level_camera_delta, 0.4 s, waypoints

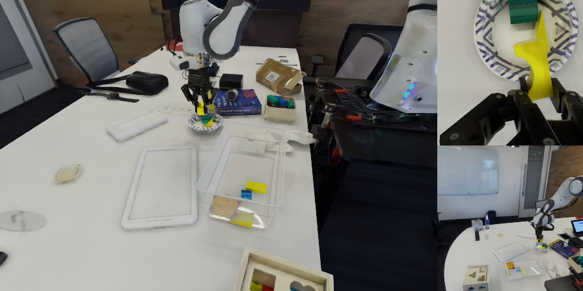R -65 393 750, 2 100 5, 95 0 -30, 30. Camera 510, 0 60 80, 100 0 0

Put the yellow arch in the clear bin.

R578428400502501500470
